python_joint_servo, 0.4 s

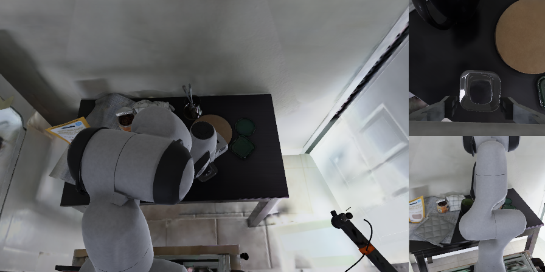R joints -6 20 -12 -148 17 167 -25, 403 -158 79, 0 0 -100, 59 -81 0, 60. Camera 1 -162 1105, 46 0 -89, 0 -100 0
arm.servo_j([-0.108, 0.354, -0.201, -2.580, 0.305, 2.915, -0.436])
arm.gripper.move(0.060)

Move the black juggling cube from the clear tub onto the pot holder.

arm.servo_j([-0.176, 0.434, -0.133, -2.547, 0.340, 2.966, -0.510])
arm.gripper.move(0.062)
